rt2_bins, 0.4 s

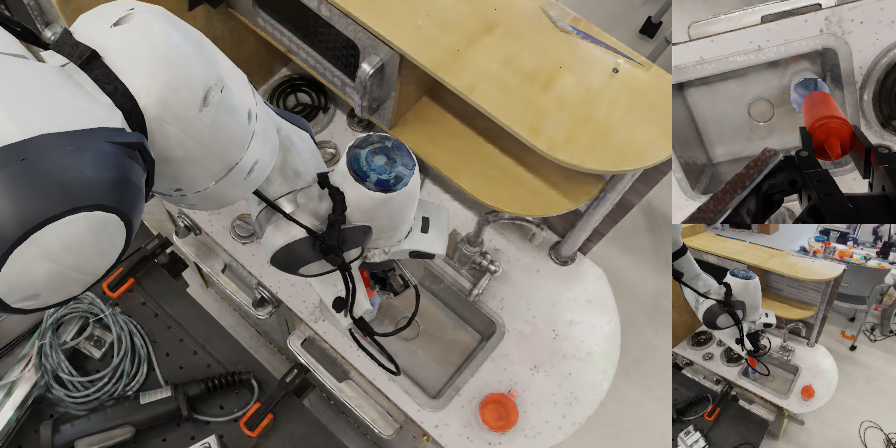R 538 -77 120, 0 1 -100, 13 99 1, 31. Camera 267 -284 1062, 29 29 -91, 71 -71 0

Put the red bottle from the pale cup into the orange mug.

0 128 128 127 128 128 128 255
